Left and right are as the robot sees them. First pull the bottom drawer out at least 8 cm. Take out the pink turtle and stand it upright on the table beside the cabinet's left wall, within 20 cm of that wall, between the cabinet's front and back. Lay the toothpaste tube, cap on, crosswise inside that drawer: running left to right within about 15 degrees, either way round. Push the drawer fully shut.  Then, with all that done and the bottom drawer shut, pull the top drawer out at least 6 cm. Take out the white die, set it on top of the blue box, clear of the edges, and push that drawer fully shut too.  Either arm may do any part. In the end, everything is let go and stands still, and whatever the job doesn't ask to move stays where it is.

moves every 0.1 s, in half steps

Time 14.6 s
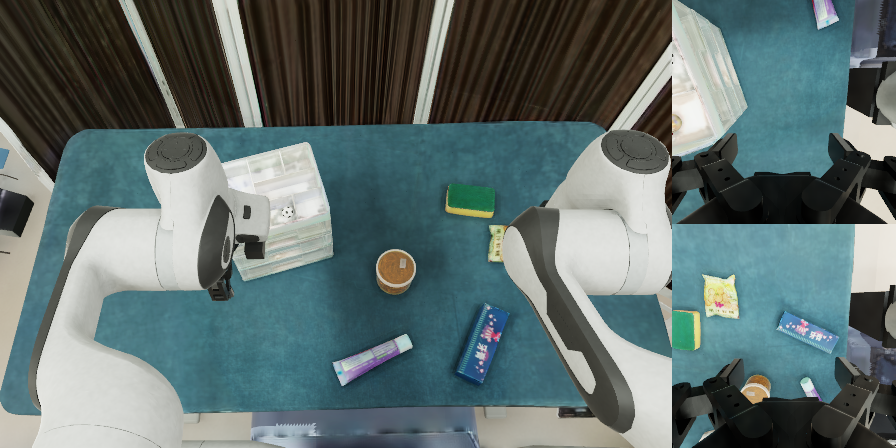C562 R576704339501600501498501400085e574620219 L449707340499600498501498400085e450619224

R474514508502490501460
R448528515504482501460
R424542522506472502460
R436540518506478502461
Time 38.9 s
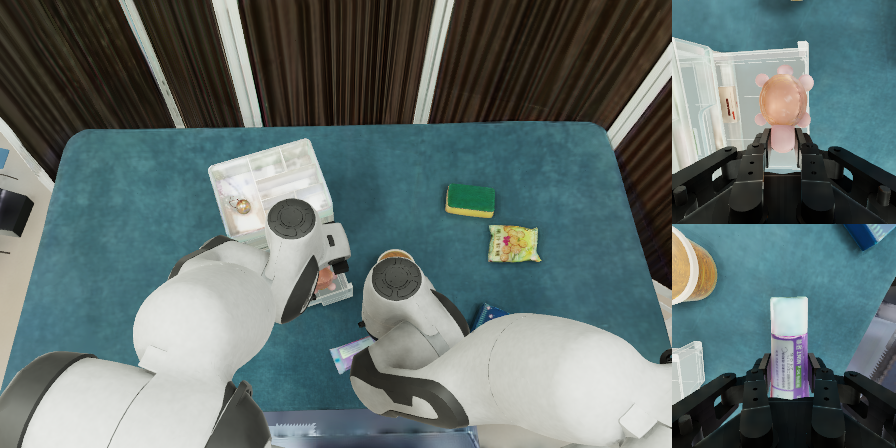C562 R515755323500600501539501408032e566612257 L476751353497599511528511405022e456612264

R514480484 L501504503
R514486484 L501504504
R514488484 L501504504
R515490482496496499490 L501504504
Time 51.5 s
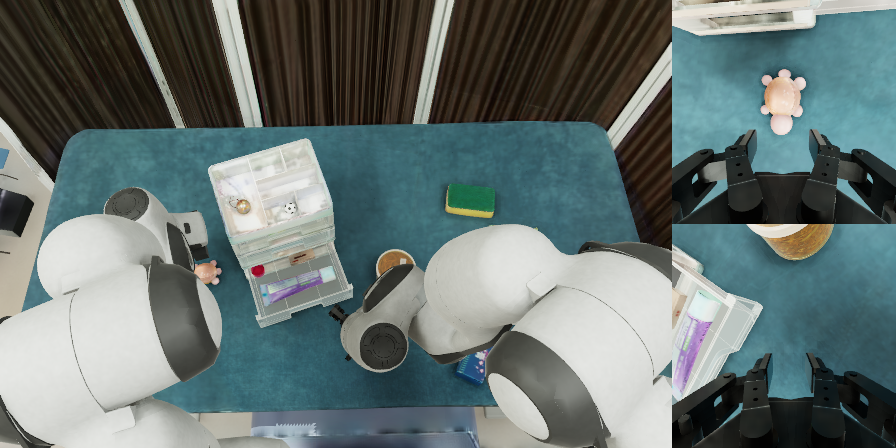C562 R500770335488592537577532445032e555621287 L411760363497599510529511405050e443616284

R463512561515460488500
R465508581517460487500
R467510594517460487500
R468512601518460485500
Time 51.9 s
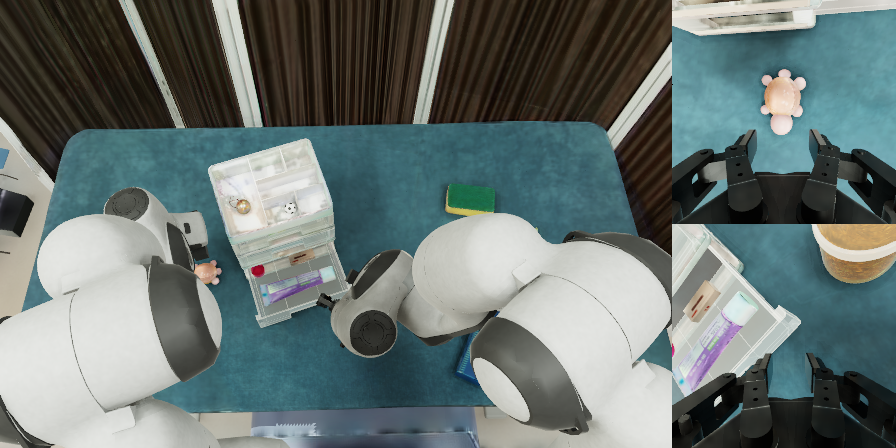C562 R495770345486590542588531463032e552623291 L411760363497599510529511405050e443616284

R476514572512472489500
R474514574513472488500
R473514577515468486500
R478512562512474489500
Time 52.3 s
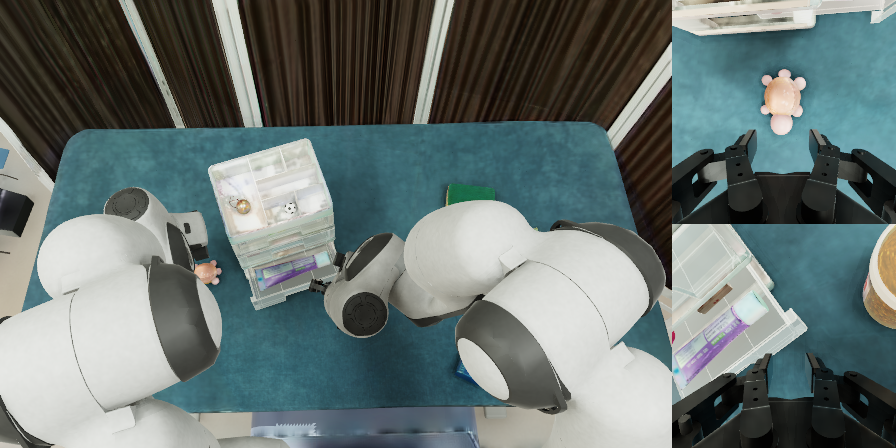C562 R492770356485588545593527477032e550626296 L411760363497599510529511405050e443616284

R475512572512472489500
R472512579515470488500
R477510564512476489500
R475512572513474488500
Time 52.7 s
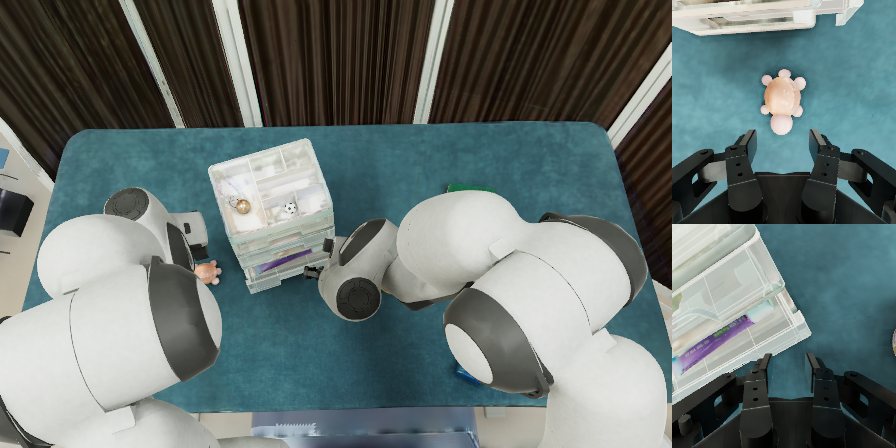C562 R488770365484586549597524490032e548630300 L411760363497599510529511405050e443616284

R472512579515470486500
R475512563512474489500
R483512543509482493500
R489512519504488495500
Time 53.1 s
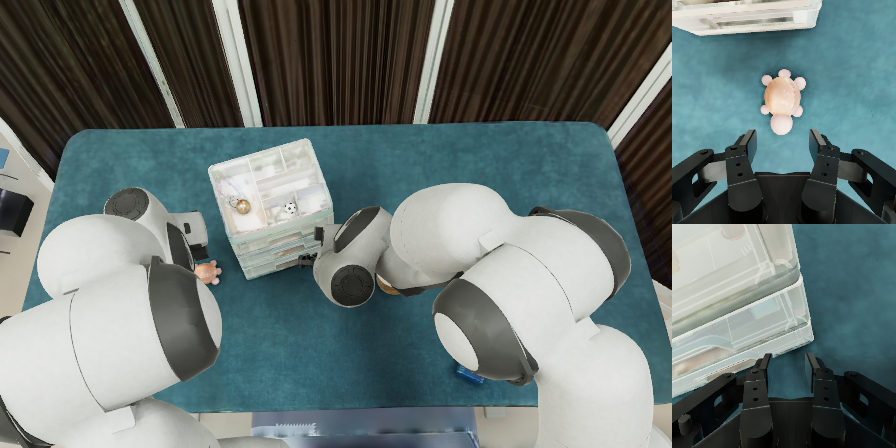C562 R486771374483584551598520500032e546633303 L411760363497599510529511405050e443616284

R495510509503492497500
R498508506503494499500
R498506506
R499506504
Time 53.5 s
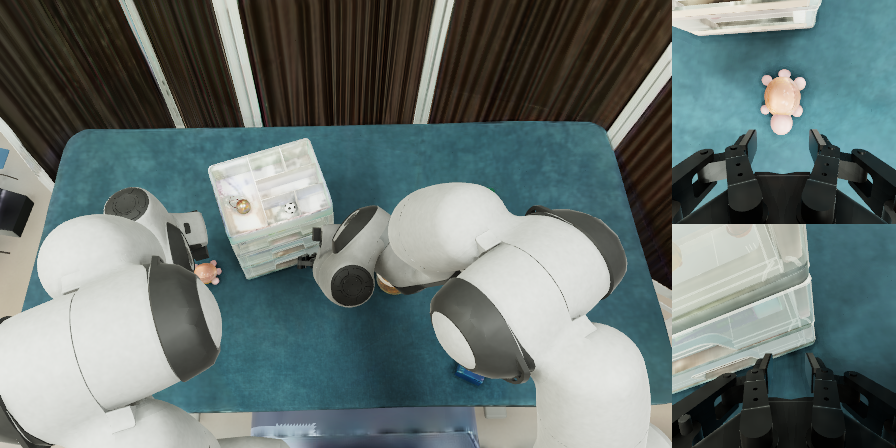C562 R485771374483584552598518504032e546634304 L411760363497599510529511405050e443616284

R499506504
R499504504
hold
hold
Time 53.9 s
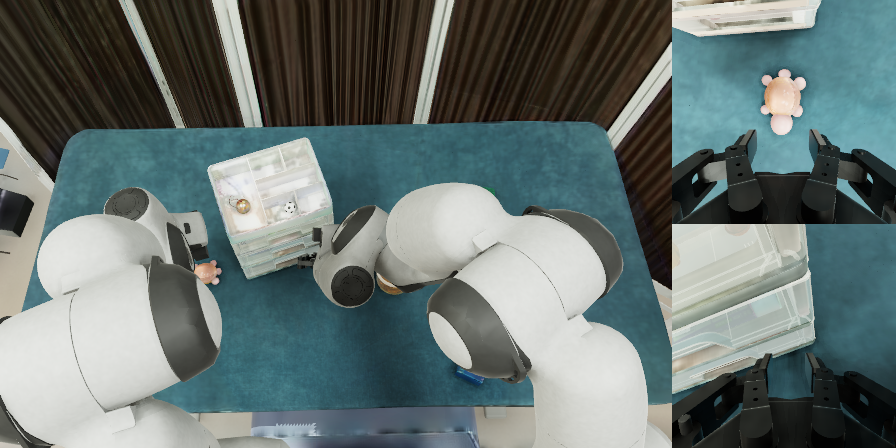C562 R485772374482584552598518504032e545634304 L411760363497599510529511405050e443616284

R507500473
R517498447
R495462437503490492500
R473422433509478486500
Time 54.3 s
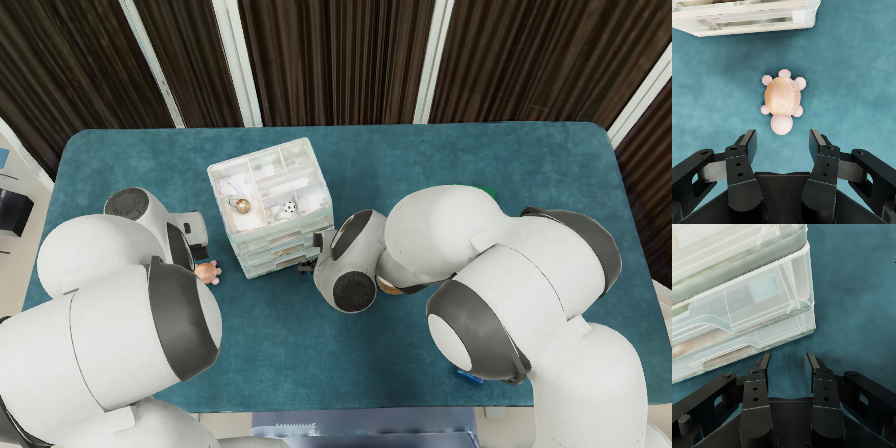C562 R484772371481584551598518506032e545633302 L411760363497599510529511405050e443616284

R454380439516470480500
R450356442519466477500
R458352445521466476500
R470360447521466471500
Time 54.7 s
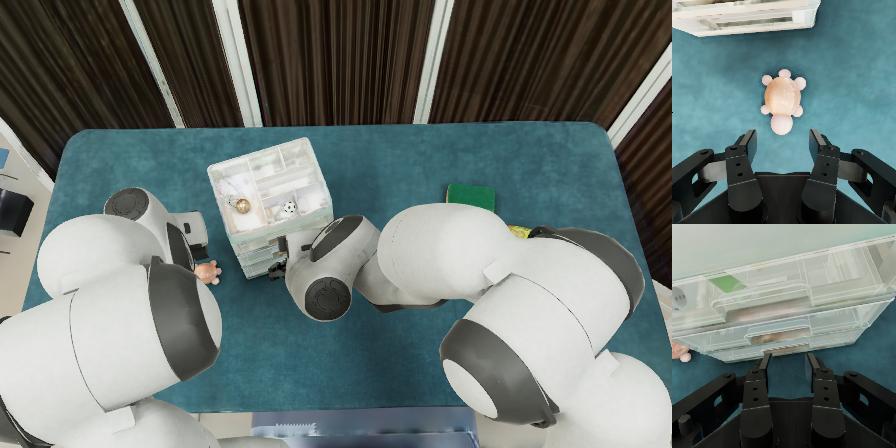C562 R470754365477581554596510525032e546626292 L411760363497599510529511405050e443616284

R493406472515478476500
R512448491509488482500
R527484501503496486500
R529504508500500487500
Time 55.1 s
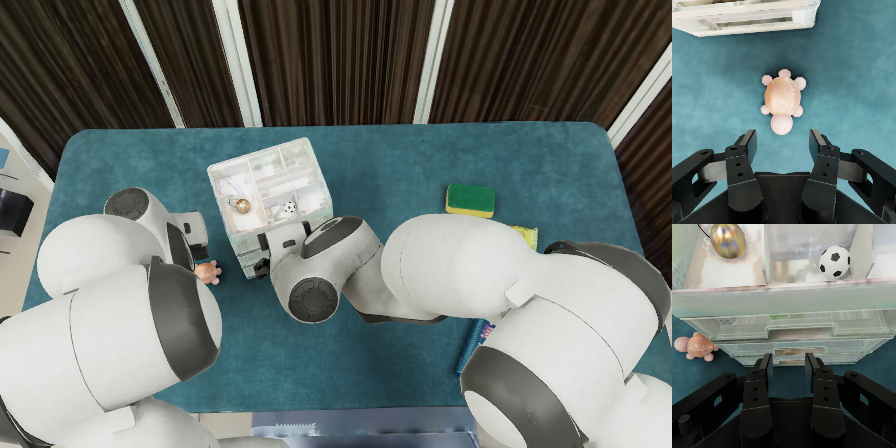C562 R467744365477579557594504533032e549622286 L411760363497599510529511405050e443616284

R526506511500500489500
R519506513499500491500
R514504515499500491500
R509504516498502493500
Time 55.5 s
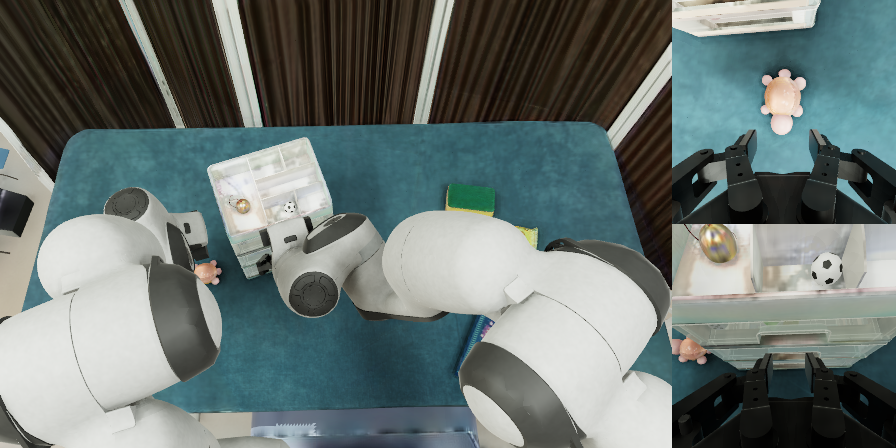C562 R468745367478579557595503533032e548622287 L411760363497599510529511405050e443616284

R507504515498500493500
R507506515498500493500
R509506512498500493500
R511506506498500493500
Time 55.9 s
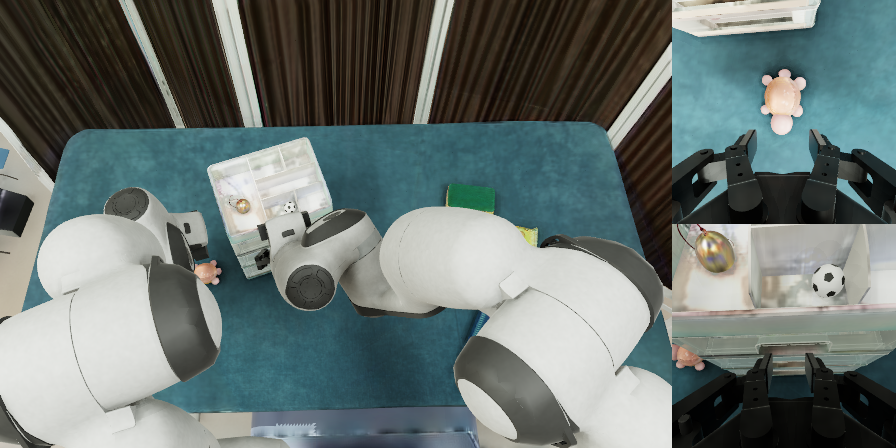C562 R467745370479579557595502532032e548623288 L411760363497599510529511405050e443616284

R511504500
R512504496
R514502496
R514502496
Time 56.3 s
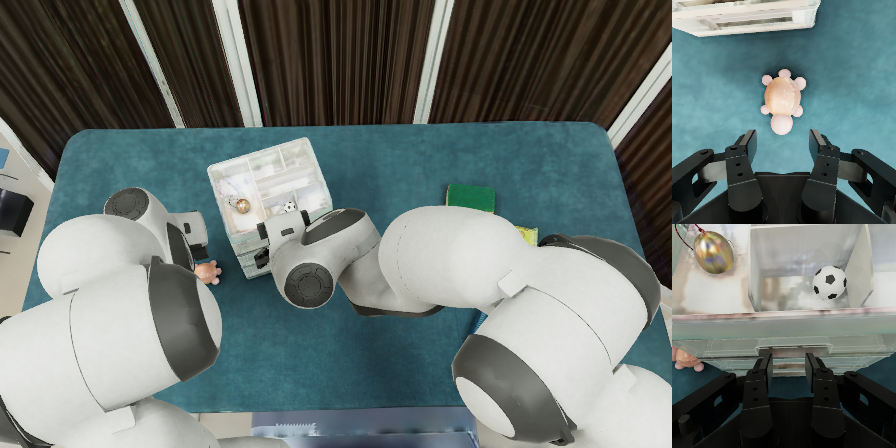C562 R467745370479579557595502532032e548624289 L411760363497599510529511405050e443616284

R515502495
R511502493
R510502491
R508500490
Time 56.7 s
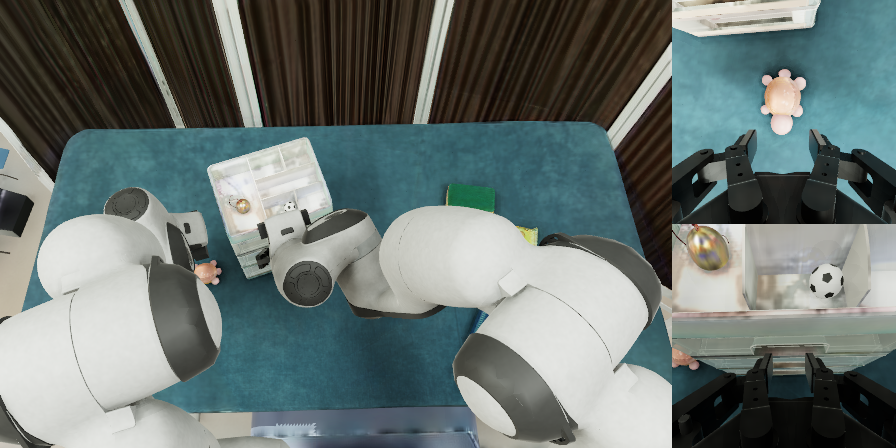C562 R468746370481580557595500532032e548624289 L411760363497599510529511405050e443616284

R506498494
R505494498
R503492499
R503492499
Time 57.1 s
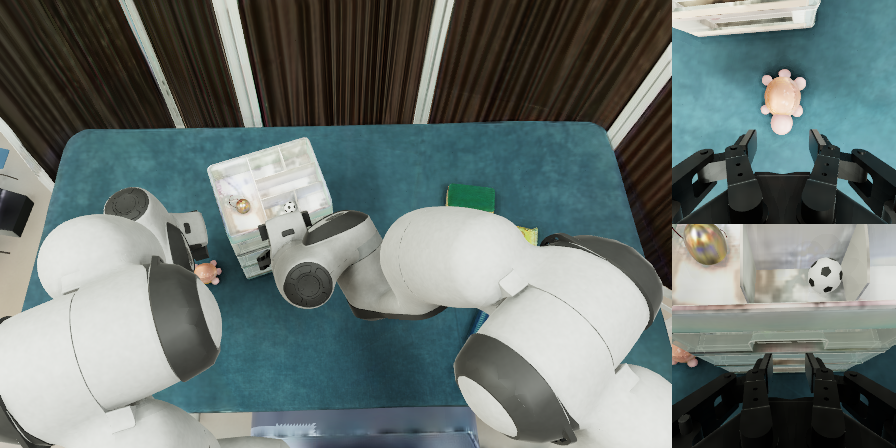C562 R468746370481580556595500532032e548623289 L411760363497599510529511405050e443616284

R501494498
hold
hold
hold
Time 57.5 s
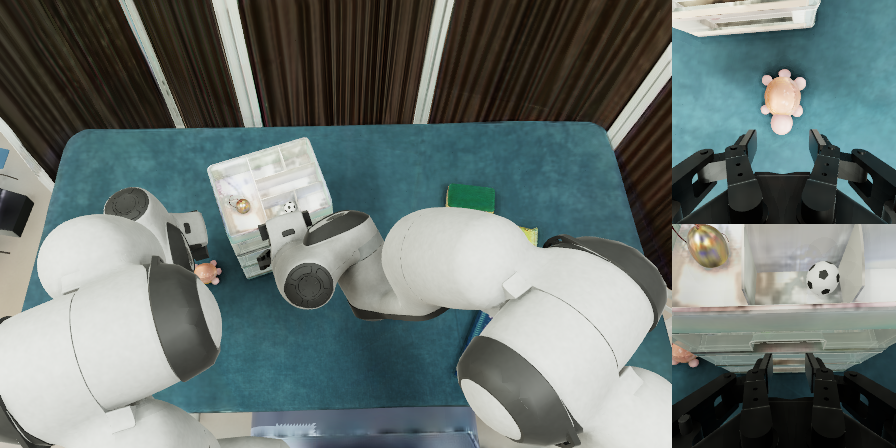C562 R468745370481580557595500532032e548623288 L411760363497599510529511405050e443616284

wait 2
R492500512
R486498521500498500500
R486498523
R486500523
R485502518501498503508
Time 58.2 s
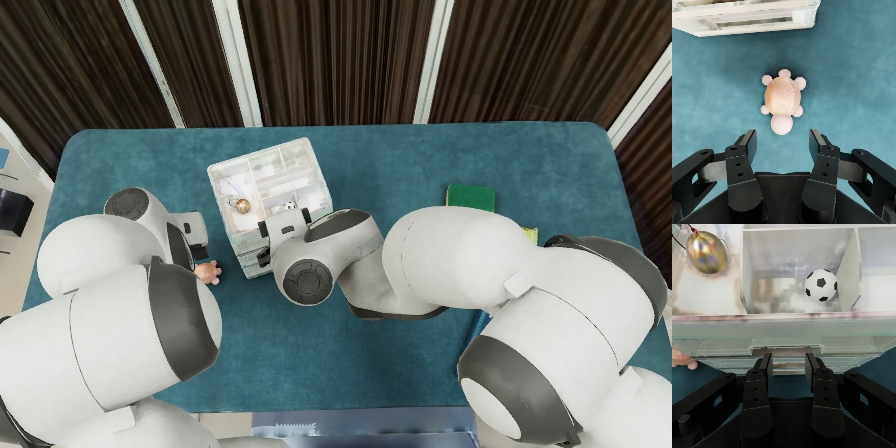C562 R468744371481580557595499532034e549623288 L411760363497599510529511405050e443616284

R486506516501498503508
R485508514499498502511
R485508514499498502506
R486508514499498502511
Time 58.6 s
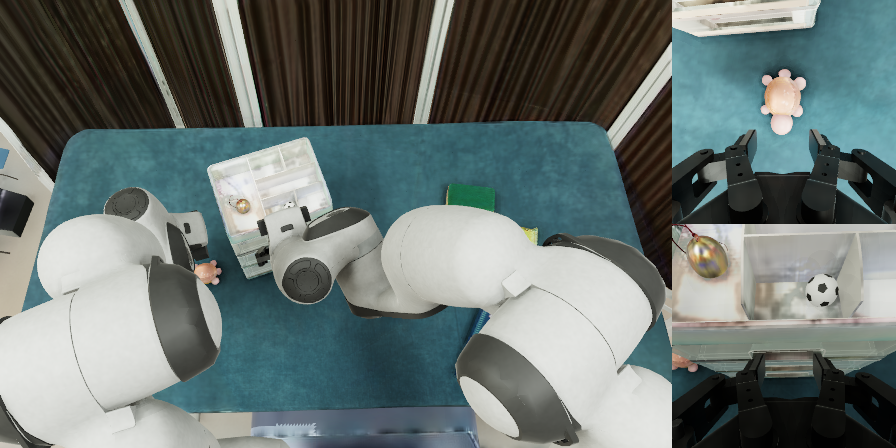C562 R468744372481580557595499532047e548623289 L411760363497599510529511405050e443616284

R488508511499498502507
R492508506499498502513
R494504504499498502509
R497502503499498502507
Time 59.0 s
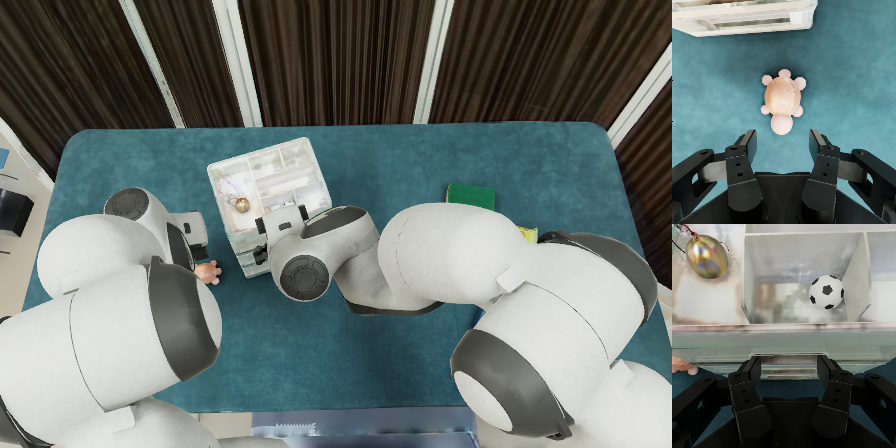C562 R467745373481580557595500532055e547624290 L411760363497599510529511405050e443616284

R497502501500498500507
R503502491500498500507
R507502481500498500507
R516504455500498500507
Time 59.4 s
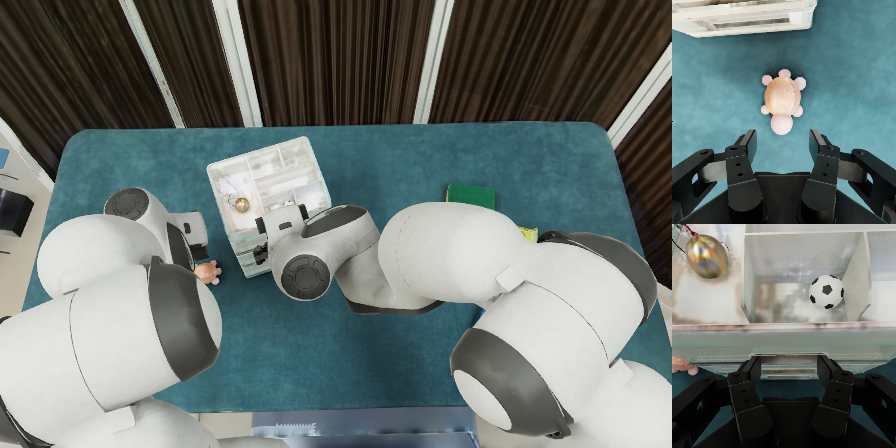C562 R467745373480580557594500533055e548624290 L411760363497599510529511405050e443616284

R527504431500498500507
R536504405500500500507
R544504382498500499507
R541504389496502499507
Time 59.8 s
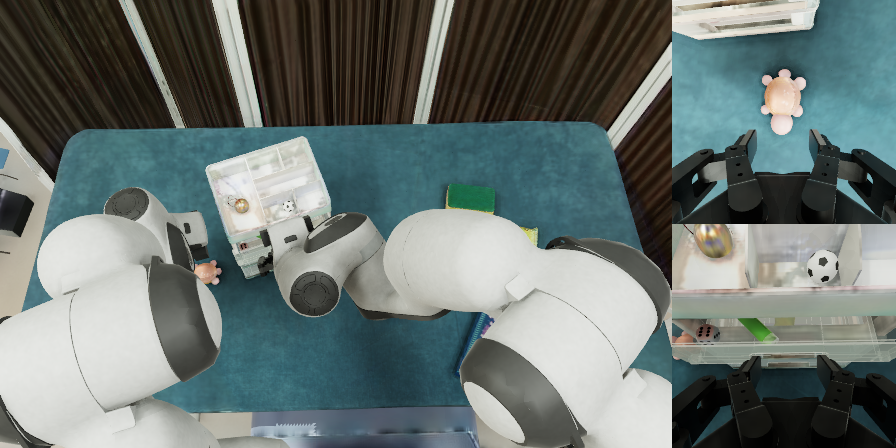C562 R469745366479579557594500535055e549622287 L411760363497599510529511405050e443616284

R541504391496502499507
R537504401498504499507
R535502408498504499507
R532502416501504498507
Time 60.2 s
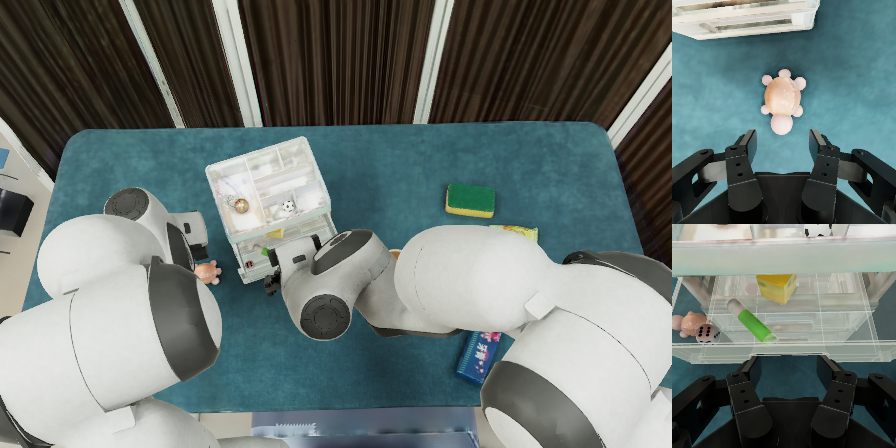C562 R473745357478580556594501535055e552619282 L411760363497599510529511405050e443616284

R527502431501504498507
R522502438501504498507
R520502443501504498507
R519502447501504498507
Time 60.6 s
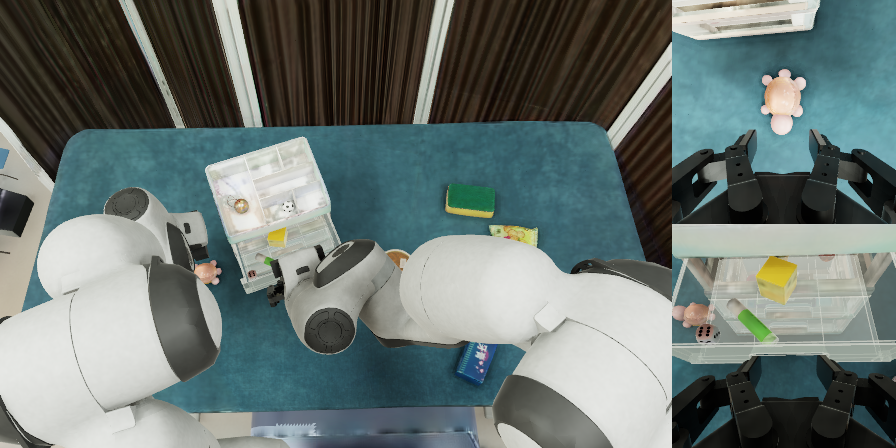C562 R474745352479580556594501535055e554618279 L411760363497599510529511405050e443616284

R519502447501504498507
R519502447501504498507
R519502447503504499507
R517502451503502499507
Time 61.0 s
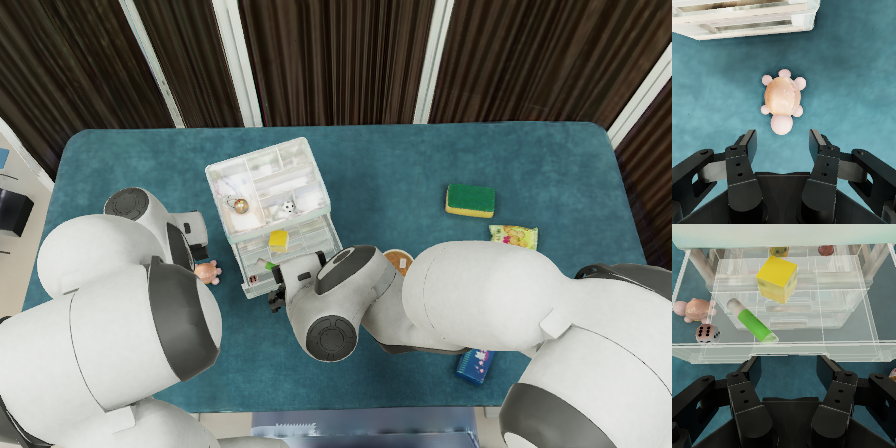C562 R475745349479580556594501535055e554617278 L411760363497599510529511405050e443616284

R515500457503502499507
R515498463501502498507
R514498467501502498507
R513498469501502498507
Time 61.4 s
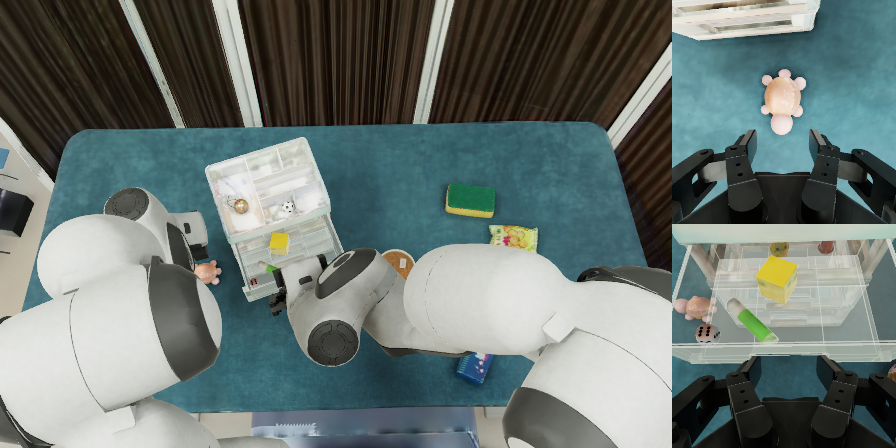C562 R475745348479580556594501535055e555617277 L411760363497599510529511405050e443616284

R513498469501502498507
R513498469501502498507
R513498469501502498507
R512500472503502499507
R507500479503502499507
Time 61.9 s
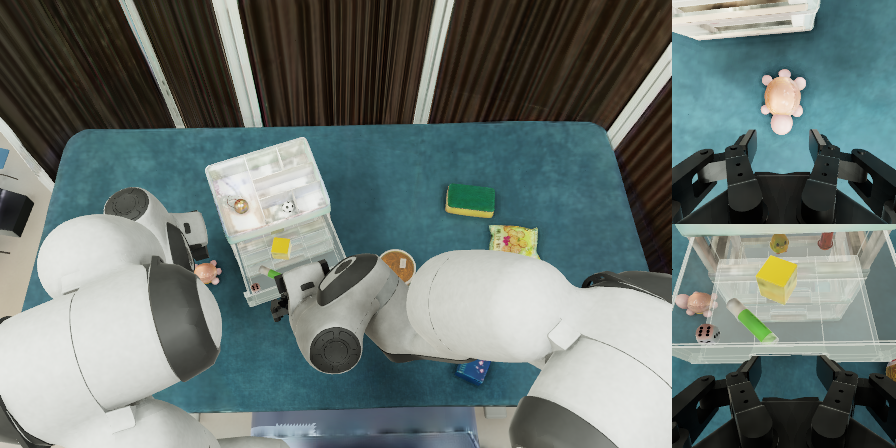C562 R476745345479580556594501534055e556616275 L411760363497599510529511405050e443616284

R505500491503502499507
R502498501503502499507
R500498506501502498507
R499498508500502500507
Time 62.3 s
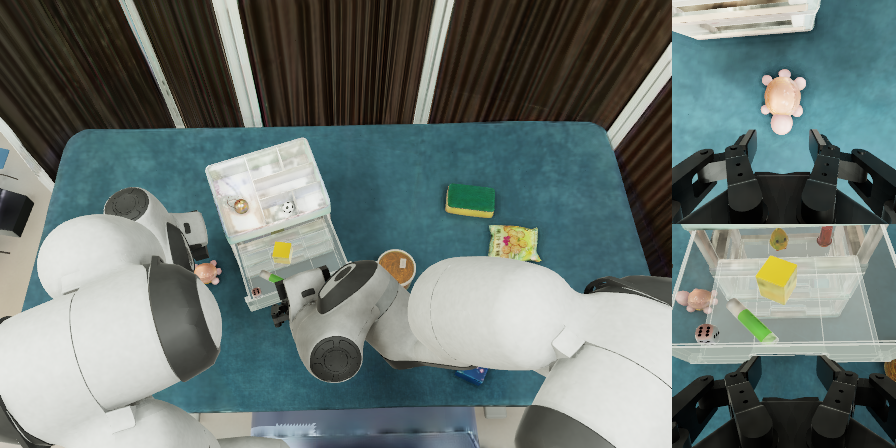C562 R477745343479580556594500534055e556616274 L411760363497599510529511405050e443616284

R501498509500500500507
R500498511500500500507
R500498511500500500507
R500498511500500500507
R501498509500500500507
R501498509500500500507
R501498509
R501498509
R502498507500500500496
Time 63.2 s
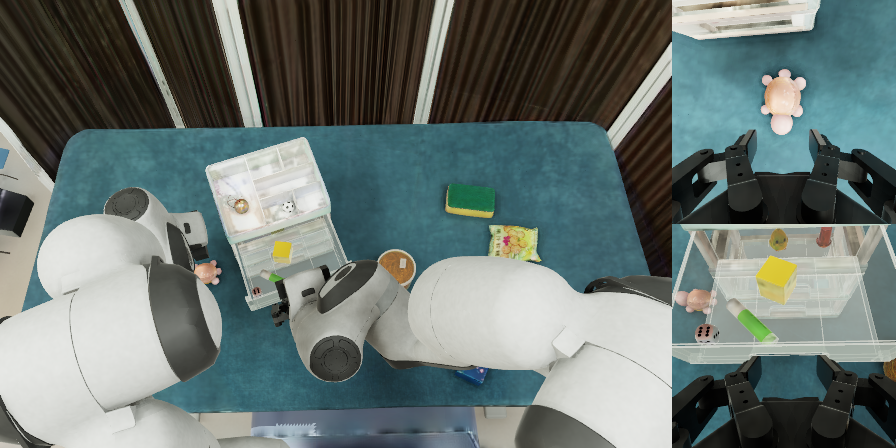C562 R477745344480580557594500534055e556616274 L411760363497599510529511405050e443616284

R501498504
R506492496496500499495
R509486486492500497500
R515462463482500496500
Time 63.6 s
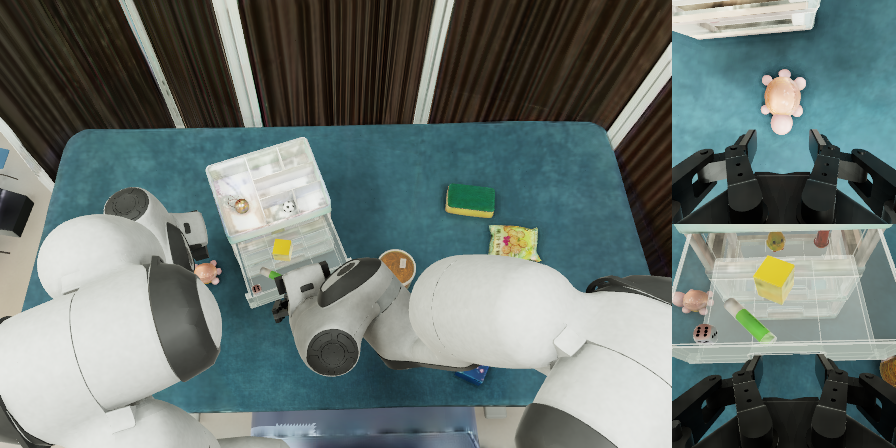C562 R477745345482581555594499533050e557615274 L411760363497599510529511405050e443616284

R521446448479500495500
R524444443482498498500
R517440459477506505476
R506440477473516512476
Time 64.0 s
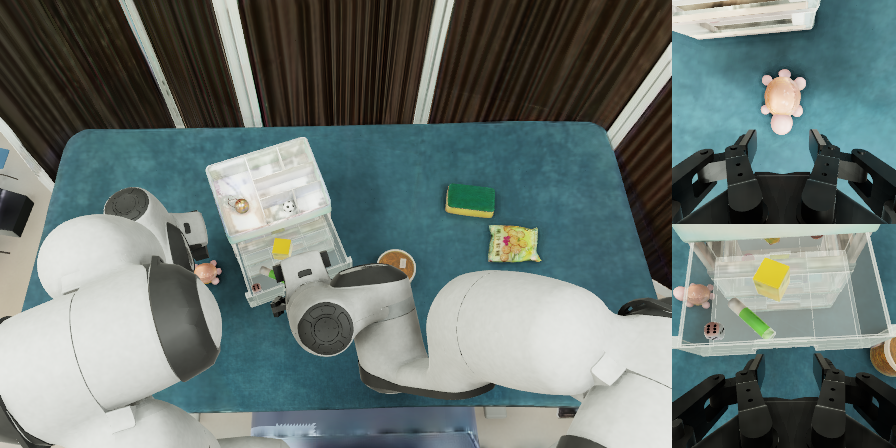C562 R478737342485588546596501530041e562613268 L411760363497599510529511405050e443616284

R493446495467526514480
R484450509466530513490
R476460515466532511500
R464466517467534509500
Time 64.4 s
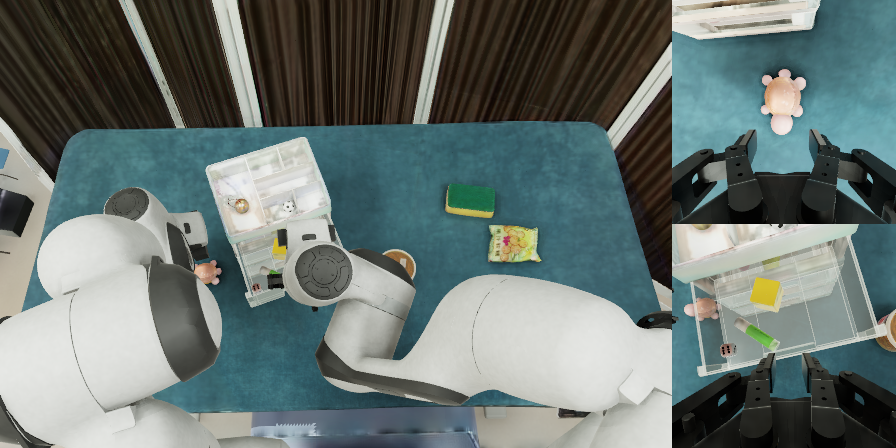C562 R477729345484593532598513512026e565613265 L411760363497599510529511405050e443616284

R456474516468536508500
R449482518466536507500
R445492517466538505500
R443498518464538504500
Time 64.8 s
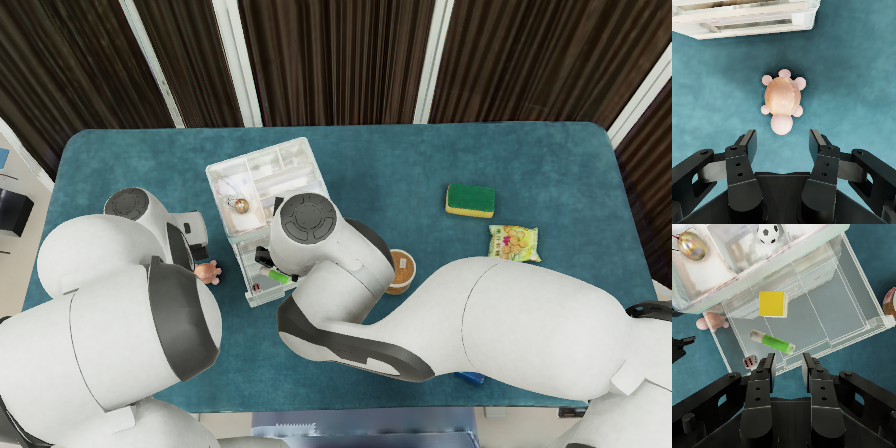C562 R472725349484597519598518490026e562613268 L411760363497599510529511405050e443616284

R443504516465540503500
R442508515466544501500
R444514510466546499500
R443518505467548497500
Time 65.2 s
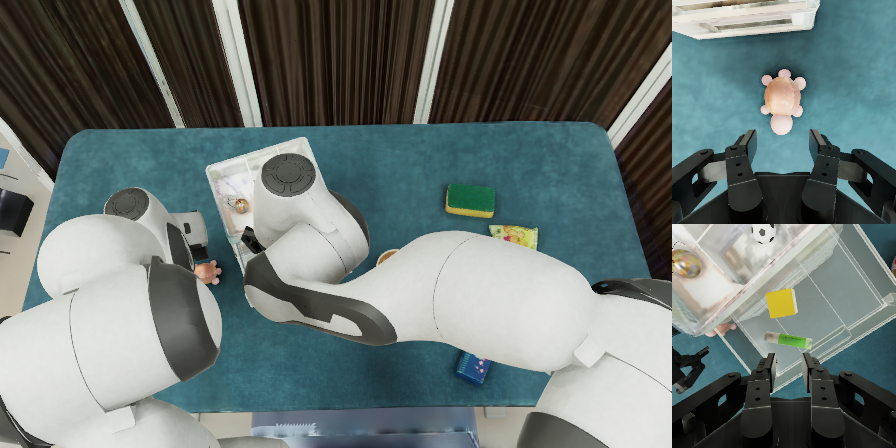C562 R466724351484599505593517468026e556616274 L411760363497599510529511405050e443616284

R447526500468548495500
R452530498469550493500
R460534494469550491500
R465536492469550491500
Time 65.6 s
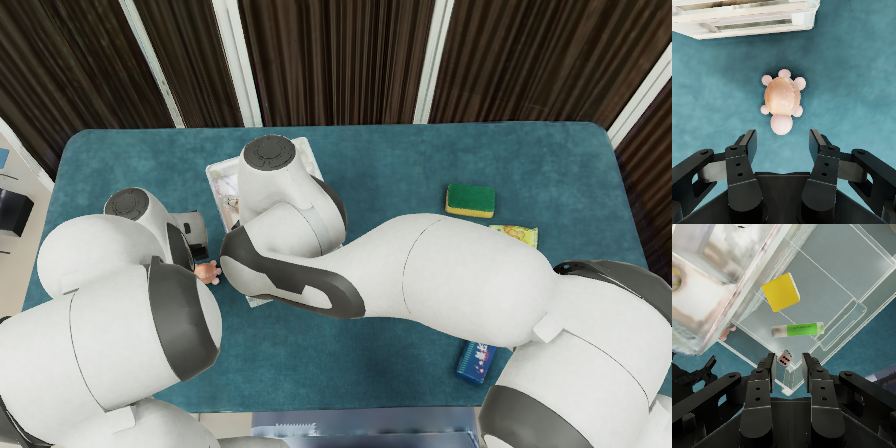C562 R460728351486599493584509446026e549619280 L411760363497599510529511405050e443616284

R472536488472550490500
R475536487472550488500
R480534484471550486500
R483532483471550486500
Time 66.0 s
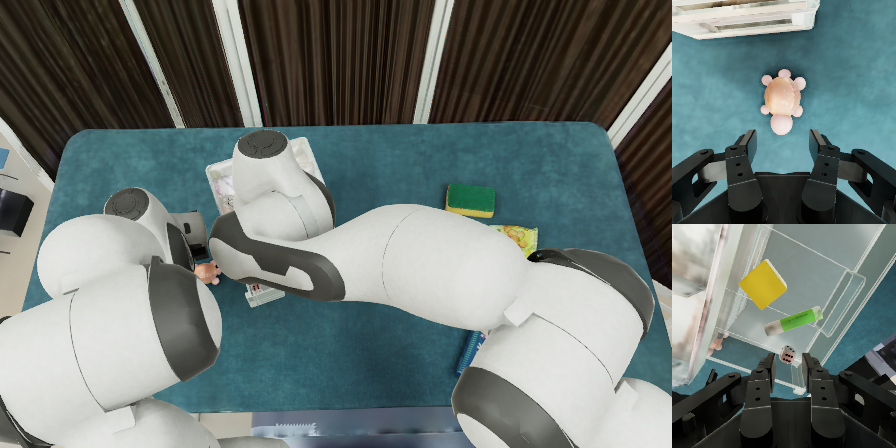C562 R458732349487598482570497428026e545623284 L411760363497599510529511405050e443616284

R485524488479538488500
R489522490481536487500
R489520488483534488500
R490518486483534488500
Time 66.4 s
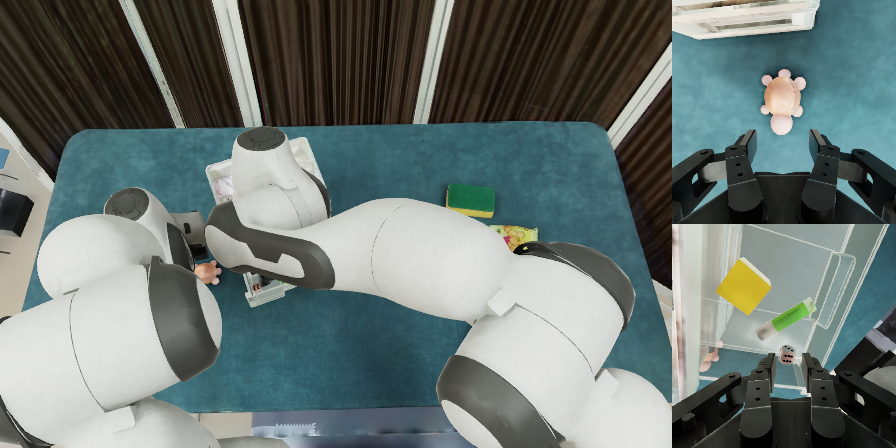C562 R457735349487596476557487419026e542625287 L411760363497599510529511405050e443616284

R492520487482534485500
R493520485480536484500
R494520487482534485500
R493516489488526487500
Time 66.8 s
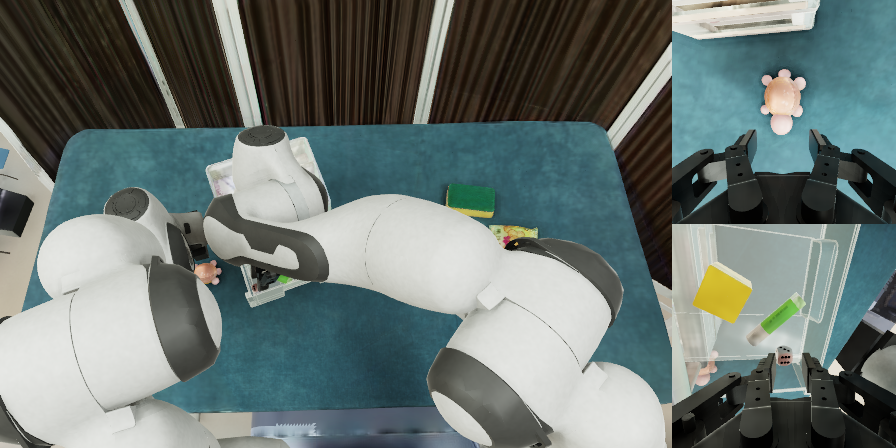C562 R457737347487594470544478413026e541626289 L411760363497599510529511405050e443616284

R494512492491518488500
R494508492494512492500
R494504492496508494500
R494504492498506495500
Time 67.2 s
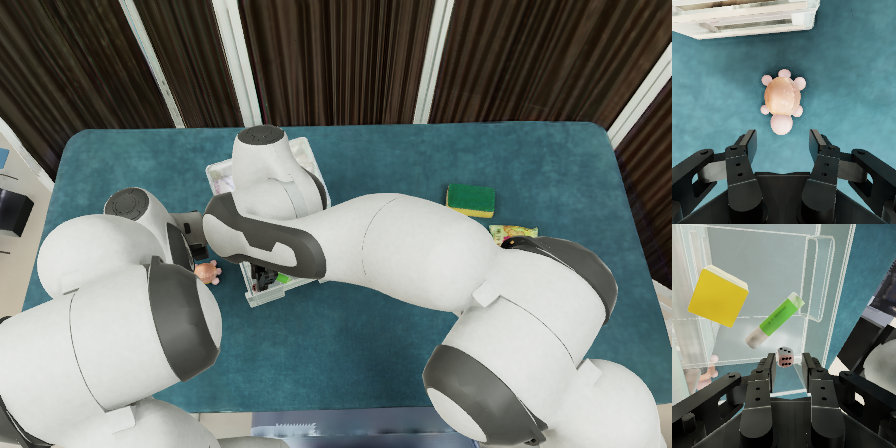C562 R456738347488594469540476412026e540627289 L411760363497599510529511405050e443616284

R496504492498506495500
R496504492498506495500
R496504492
R496504494
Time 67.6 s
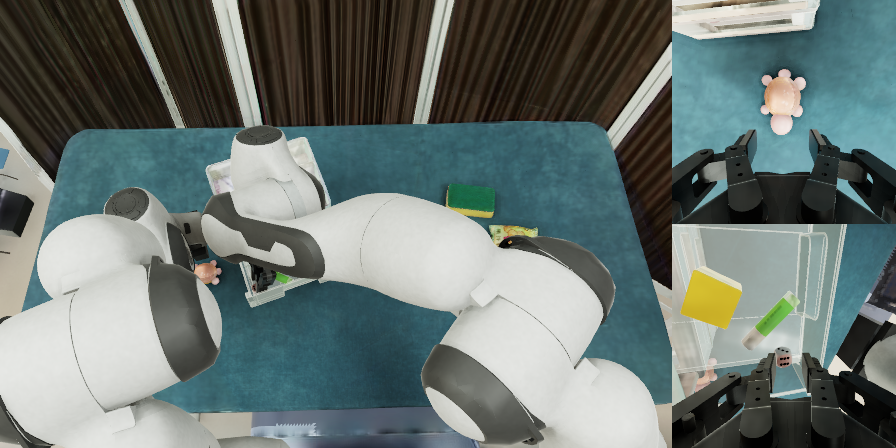C562 R456738347488594468537474411026e540628290 L411760363497599510529511405050e443616284

R497502497
hold
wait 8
R504510501504500499500
R504520499506502500500
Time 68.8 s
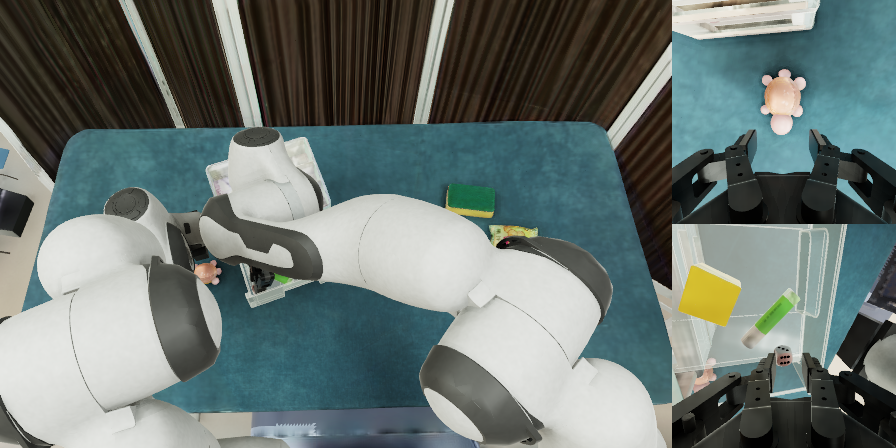C562 R456738346489594468537474411026e539628290 L411760363497599510529511405050e443616284

R503528499506502500500
R499536496506502502500
R499536496
R499532497
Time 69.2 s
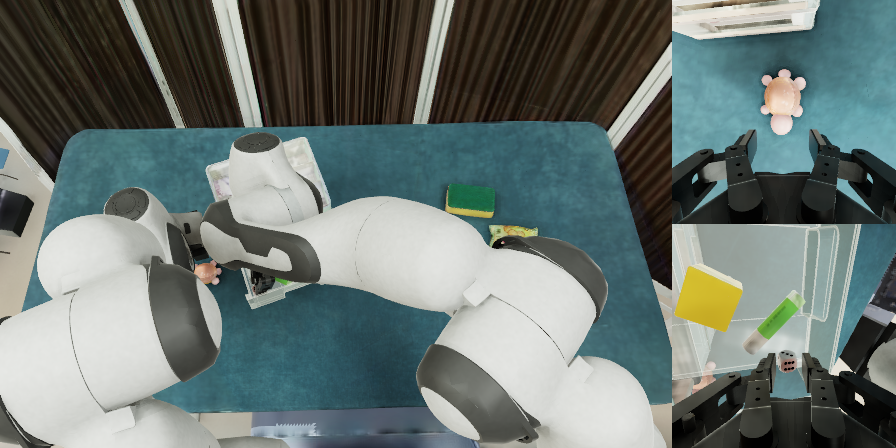C562 R456742346489594468537474411026e539628290 L411760363497599510529511405050e443616284

R501522498
R501516498
R500510500
R500508500
